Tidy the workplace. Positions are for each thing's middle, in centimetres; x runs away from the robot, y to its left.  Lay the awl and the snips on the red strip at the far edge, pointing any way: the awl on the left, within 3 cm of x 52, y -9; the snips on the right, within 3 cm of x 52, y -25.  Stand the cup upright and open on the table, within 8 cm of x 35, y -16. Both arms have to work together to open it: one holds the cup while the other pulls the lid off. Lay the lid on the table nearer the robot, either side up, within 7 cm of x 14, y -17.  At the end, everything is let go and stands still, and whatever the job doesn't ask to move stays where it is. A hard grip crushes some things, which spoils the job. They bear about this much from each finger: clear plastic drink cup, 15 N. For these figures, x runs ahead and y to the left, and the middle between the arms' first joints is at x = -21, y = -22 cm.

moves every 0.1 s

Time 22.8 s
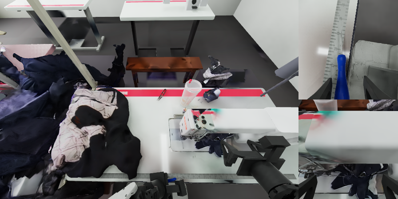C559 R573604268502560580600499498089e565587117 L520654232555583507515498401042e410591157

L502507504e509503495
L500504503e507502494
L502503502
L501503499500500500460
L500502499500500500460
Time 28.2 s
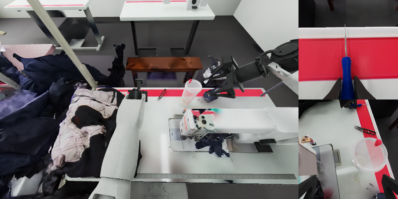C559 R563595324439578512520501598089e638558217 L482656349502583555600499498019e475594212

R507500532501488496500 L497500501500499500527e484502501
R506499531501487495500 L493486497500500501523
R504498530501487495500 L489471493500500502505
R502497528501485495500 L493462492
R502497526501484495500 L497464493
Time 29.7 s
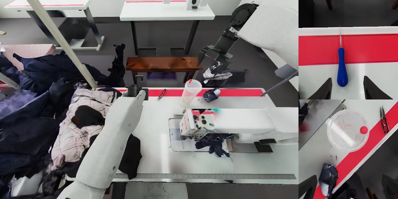C559 R565599348477595479432500573089e612540257 L483643345503584554600499497042e453596210

R495513498501496499500 L489499503
L496500501
R502496503 L503501499
R502497503 L504501499
R502499501 L503501499
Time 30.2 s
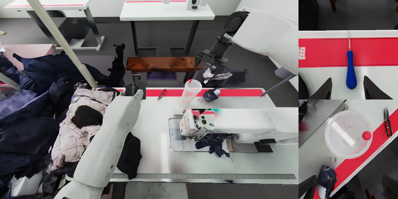C559 R564602347479595478430501571089e612540258 L480643346501584555600500498042e452596211

hold
hold
hold
hold
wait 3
R496509496 L504497496505501500540
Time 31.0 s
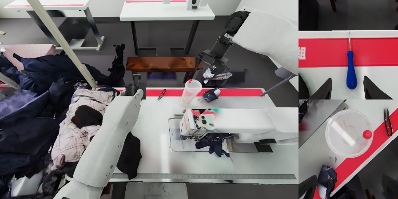C559 R565602347478595479430500572089e612540257 L480642346501583556600500498049e451596210

R492517492 L508495491509503500540
R489524489 L512492483513505499533
R489529485 L513498473514506500513
R489524484e504502496 L511499468516506500505e465506461
R487515485e506497498 L511498467517507499500e464504461
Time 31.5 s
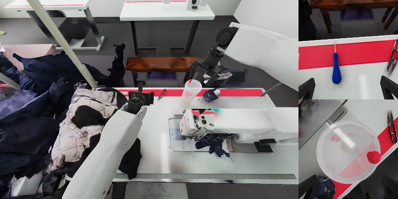C559 R559613341478595478430501571089e612543255 L489636338509565575599499489088e442599197

R488504488 L507495468517508499500
R489494493 L505492469517507499500
R489496491 L508493465517507498500
R489500489 L511493462517508497500
R493501493 L508496459515509497500
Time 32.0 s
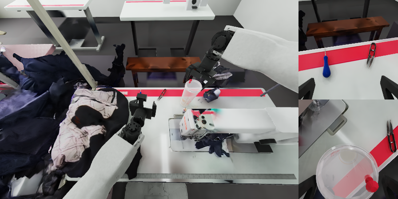C559 R554612337478595479430500572089e615542254 L493630324522537590597499477088e428599180

R498502496e504493501 L505497459514509497500
R500501499e503492503 L499499472509505498500
R502499500500500499495 L499498472508505498500
R501496503501500500495 L502495467511507497500
R500497502501500500494 L502492472510506497500e489495476
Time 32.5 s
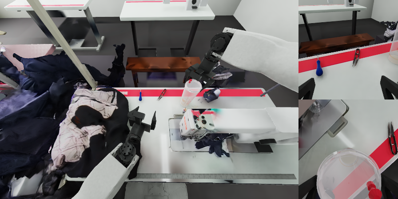C559 R553613337478595479430500572084e616541254 L494625309533516593594499466088e419596168

R500501499500500500494 L500501474506505498500e492495478
R500501499500500500494 L501503475505505498500
R501494501500500500494e503490503 L500500485504503499500
R502487502500500500507e505487504 L499502494
R503483504
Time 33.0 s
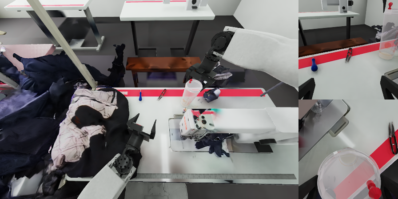C559 R554611336478595478430500571082e617538255 L495627301538510592592499462088e417595162

R502486504
R501489503
R501492501
R501492500
R501491501e503489503
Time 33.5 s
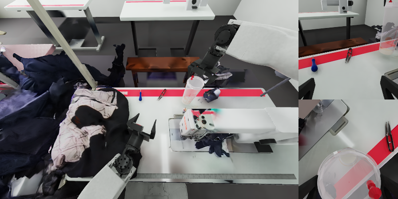C559 R555607337478595478430500571082e618536255 L495627301538510592592499462088e417595162

R501490502e503488504
R502490504
R500493503
hold
hold
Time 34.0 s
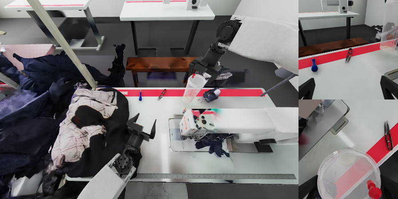C559 R555604338478595479430500571082e618533256 L495627301538510592592499462088e416595162

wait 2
R488501495
R476501490500498500500
R457503483500496500500
R444504479500495500500
R434505476500494501500
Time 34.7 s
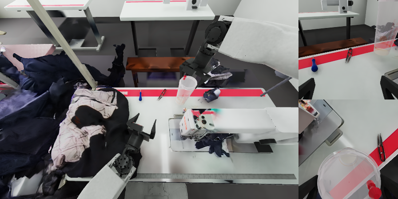C559 R540603333479595479428500570082e615534258 L495627301538510592592499462088e416595162

R432506474500494501500
R435505474500496500500
R437503474
R443502477500502500500
R449503479500505500500
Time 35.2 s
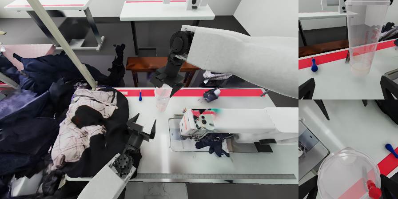C559 R511605321479595478428500569082e603538262 L495627301538510592592499462088e416595162

R463509484500504500500
R472515487500502500500
R482518491
R486518493
R492512497
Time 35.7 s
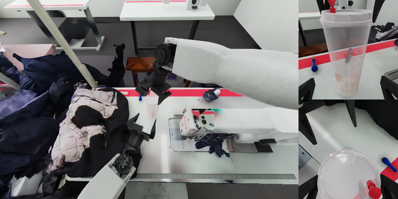C559 R500611316478595478430500572083e597543263 L495627301538510592592499462088e416595162

R496508499
R498504500
R499503501
hold
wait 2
L503502510
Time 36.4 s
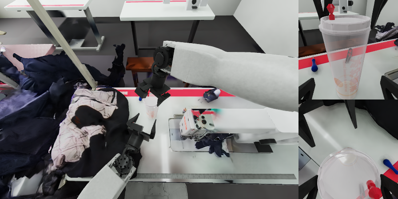C559 R499613316478595478430501572083e596543263 L495627301539510592592499461088e417595163

L507504520
L509503527
L512501529
L511500525
L511499522
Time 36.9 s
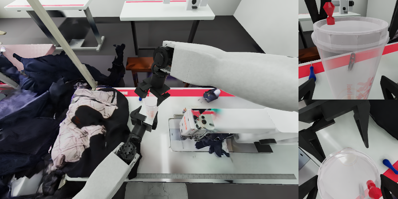C559 R499613316478595478430500572083e596544263 L497627313538509592592500462088e422597171

L510500520
L509501518
L507499512
L504499505
L502500500500500500495
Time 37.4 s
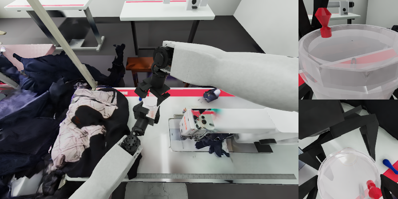C559 R499613316478595478430500572083e596544263 L500627319538509592592501462088e426599177

L502501499500500500495
L502501499500500500495
L501501499500500499495
L501501499500500499495
L500501500500500500495
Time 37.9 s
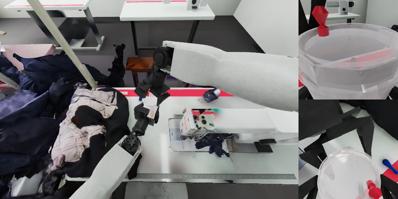C559 R499613316478595479430500572083e596544263 L500627319538509592592500462078e426599177

L500500500500500500495
L500500500500500500495
L499500500500500500495
L499500500500500500495
L500500500500500500495
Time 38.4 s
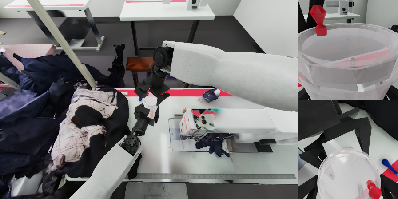C559 R499613316478595479430500572083e596544263 L500627319538509592592500462074e426599177

L500500500500500500508
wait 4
R502497501
R502494501
R502490501
R502488501
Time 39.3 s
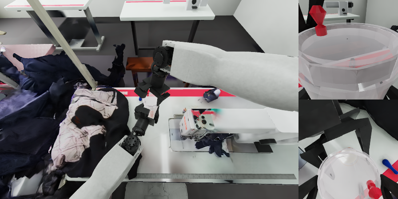C559 R499612316479595479430500571083e596543263 L501626319539508592592500461074e426599177

R502483501
R501481501 L499502500
R500484501 L499504500
R499488501
R499490500
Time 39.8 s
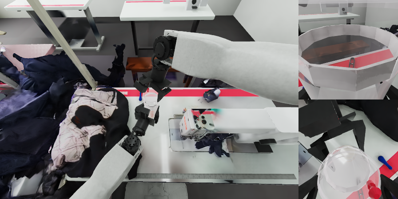C559 R499605317479595479430500571083e597540264 L501627319539509592592500461074e426599177

R500491499
R500492499
R500491499
R500489500
R500491500
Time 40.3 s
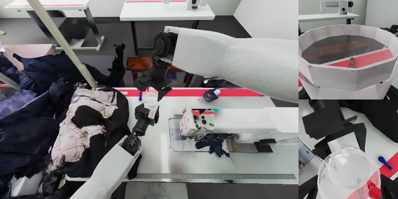C559 R499602316479595479430500571083e598539264 L501627319539509592592500461074e426599177

R500495500
R500498500
hold
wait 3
L500500500500500500515
L500500500500500500515
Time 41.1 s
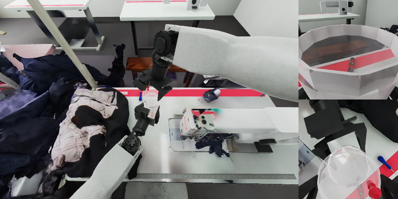C559 R499601316479595479430500571083e598539264 L501627319539509592592500461083e426599177

L500500500500500500510
hold
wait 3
L495497489
L491495477
R502499488500502501500 L485494462
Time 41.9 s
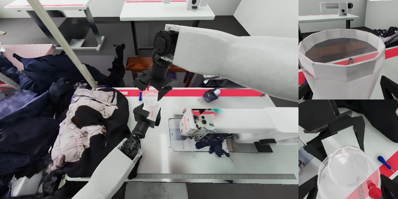C559 R499601316479595479430500572083e599539264 L500625314539508592592499461088e423598172

R504499476500504501500 L478495455498499501500
R507504458499507501500 L464489459495495502500
R509512447498510501500 L457483465493493503500
R506529444497511502500 L452475472493491503500
R503542449497512503500 L449475474492491503500e476481463
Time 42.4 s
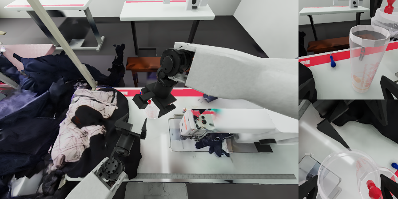C559 R501604297472594482443498582083e611544255 L480617298527518594596500472088e409590154

R501550454497513503500 L451475474493492502500e478480464
R500551455497513502500 L455477472494493501500
R501547454498513501500 L469487473494497501500
R502542452498513499500 L477492479495498501500
R503537449499513498500 L488497489
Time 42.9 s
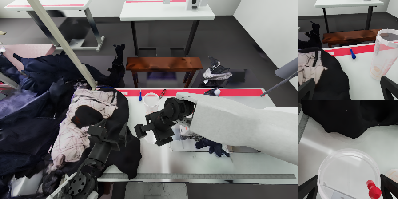C559 R500625277466593488464499593083e617559240 L462608288518527595598500482088e400581142

R504535448500513497500e509532459 L496499496
R504533450500511497500e506531459
R504535452500511497500e504530459
R503534463500509498500
R502532472499506498500
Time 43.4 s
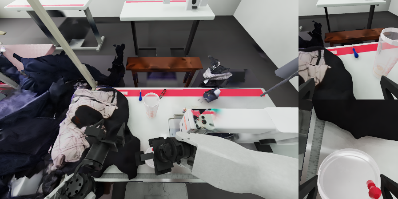C559 R502641256469595494481500598083e619571223 L461608288517527595598500482088e399581141

R501531485499503499500
R500531496
R500528499
R498523498
R498515498
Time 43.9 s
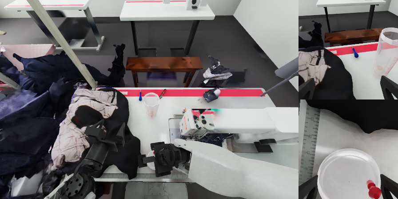C559 R503653255470595495484500599083e618575219 L461608288517527595598500482088e399581141

R498510500
R498505500501500500514e496505495
R498503500501500500507e497505495
R498502496500500500505
R498501498
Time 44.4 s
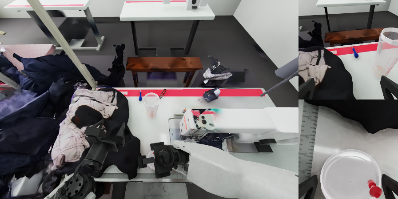C559 R503655254470595495484500599088e617577217 L461608288517527595598500482088e399581141

hold
hold
hold
hold
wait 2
R503491500
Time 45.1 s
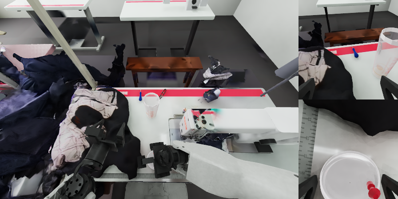C559 R503654254470595496484500599088e617577217 L461608288517527595598500482088e399581141

R506482501
R507470499499500502500
R510464501500500503500
R511459500500500505500
R511458495499500506500
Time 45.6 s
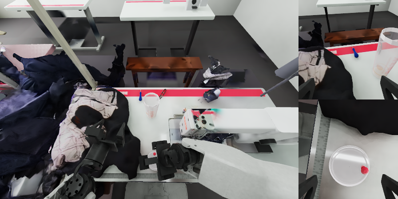C559 R505639254464593495484499599088e623572217 L461608288517527595598500482088e399581141

R509465494498500505500
R508474494499500503500
R505487497e507498492
R502495498e503501493
R501501497
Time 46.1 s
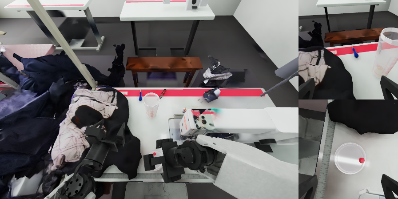C559 R508629253461592495484499599088e629569214 L461608288517527595598500482088e399581141

R500501496
R500500498
hold
hold
hold
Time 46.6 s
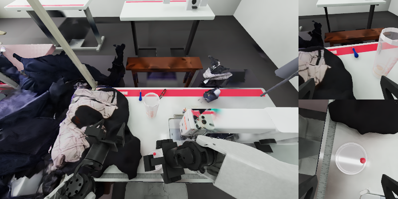C559 R508629253461592494484499599088e629569214 L461608288517527595598500482088e399581141

hold
hold
hold
hold
hold
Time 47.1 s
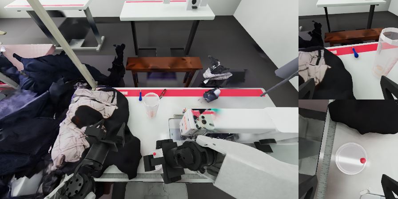C559 R508629253461592494484499599088e629569214 L461608288517527595598500482088e399581141

hold
hold
hold
hold
hold
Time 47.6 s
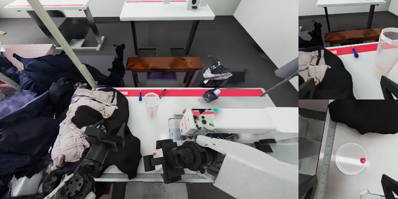C559 R508629253461592494484499599088e629569214 L461608288517527595598500482088e399581141

done
